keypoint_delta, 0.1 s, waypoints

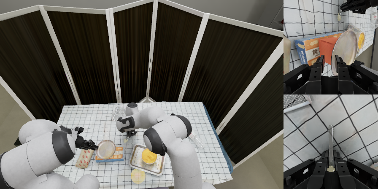R -66 1111 610, -8 99 -15, 85 -1 -53, 8. L -291 1001 450, 72 70 0, 70 -72 -2, 23. Camera 1133, 2 72 69, 100 -3 0

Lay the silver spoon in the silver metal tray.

R503480499505499496491500504 L488484500497503500503496500
